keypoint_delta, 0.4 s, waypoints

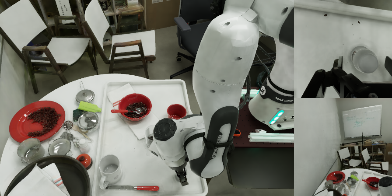R 136 839 360, 25 97 5, 19 0 -98, 70. Camera 889, 0 74 67, 100 0 0

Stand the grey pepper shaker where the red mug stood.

R502497500500500500500501500
